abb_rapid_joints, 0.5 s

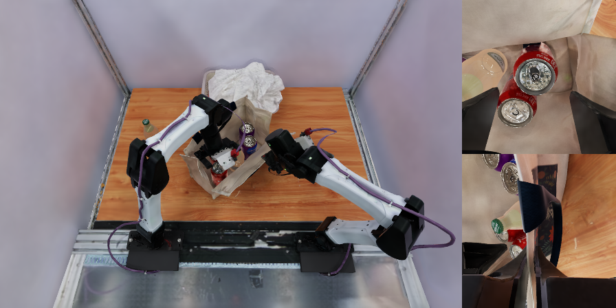R joints 47 69 60 -44 22 90, 246 -92 206, 66 14 -74, -56 -57 -60, 5. L joints -36 111 103 -92 24 112, 252 78 164, -37 -25 -90, -57 82 0, 82. Camera -184 13 970, 50 2 -87, 1 -100 -2
T_ROB_R: MoveAbsJ [46.6,68.7,60.4,-44.4,22.3,90.0], vmax, fine, tool0;
T_ROB_R: g_MoveTo 4.5;
T_ROB_L: MoveAbsJ [-35.8,110.7,103.1,-91.9,24.0,111.9], vmax, fine, tool0;
T_ROB_L: g_MoveTo 82.0;

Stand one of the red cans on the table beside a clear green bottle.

T_ROB_R: g_MoveTo 0.0;
T_ROB_L: MoveAbsJ [-35.4,111.2,90.0,-78.5,23.8,112.4], vmax, fine, tool0;
T_ROB_L: g_MoveTo 82.4;
